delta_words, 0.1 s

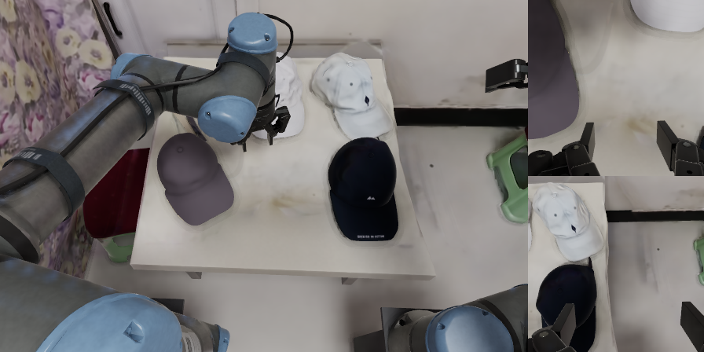R 404 482 399, 2 89 45, 100 -1 -3, 88. L -22 716 439, -1 100 -1, 96 1 28, 55. Camera 902, -1 90 45, 100 1 0

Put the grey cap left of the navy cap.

L left 80 down 6 ccw 5 open 2
